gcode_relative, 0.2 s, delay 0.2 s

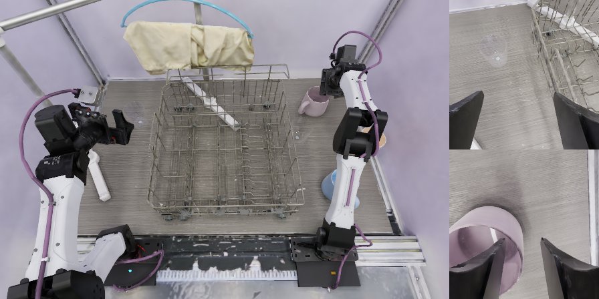R 586 -431 78, 55 -18 -82, -17 -98 11, 45. L 320 318 268, 91 -21 -36, -22 -98 1, 89. Camera -112 -6 856, 50 1 -87, -1 -100 -1

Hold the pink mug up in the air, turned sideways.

T1 G91 G1 X0.1 Y0.8 Z-5.3 A0.1 B0.5 C0.0 S44.4
